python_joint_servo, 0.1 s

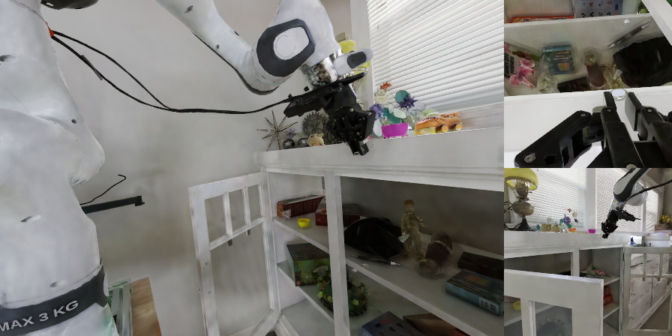R joints -16 -8 2 -134 7 154 -6, 581 -145 -18, 45 -7 -89, 23 97 3, 18. Camera 108 -422 -7, 52 85 -7, 85 -53 -9
arm.servo_j([-0.281, -0.142, 0.028, -2.342, 0.121, 2.686, -0.099])
arm.gripper.move(0.018)

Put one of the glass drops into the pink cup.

arm.servo_j([-0.291, -0.170, 0.036, -2.190, 0.096, 2.527, -0.040])
arm.gripper.move(0.000)
